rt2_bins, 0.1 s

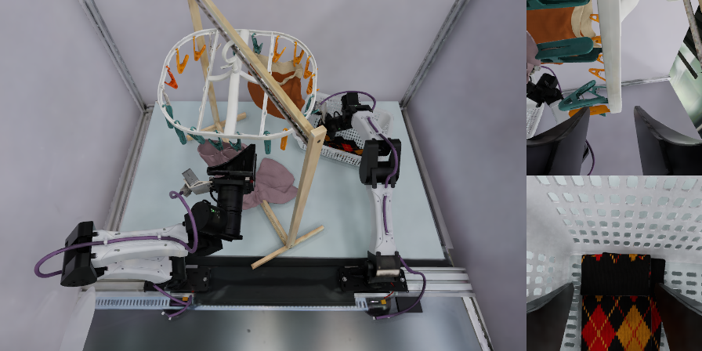R 558 -171 31, 22 77 -60, 95 -30 -3, 85. L 210 63 404, 98 -5 18, -18 1 98, 47. Camera -185 19 967, 51 2 -86, 1 -100 -2

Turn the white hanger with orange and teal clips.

0 128 128 127 128 128 128 0 128 128 128 128 128 128 116
